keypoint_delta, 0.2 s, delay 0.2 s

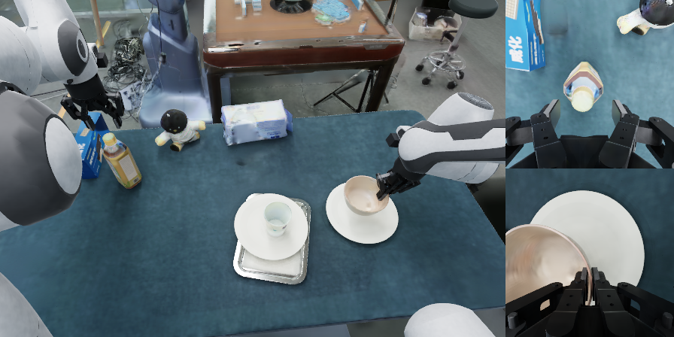R 357 717 472, -24 97 -3, 96 25 11, 4. L -391 564 594, 0 100 0, 99 0 11, 58. Camera 813, 0 79 62, 100 1 0

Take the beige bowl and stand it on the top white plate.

R513509504505502501496499500 L502501501504500501495500500
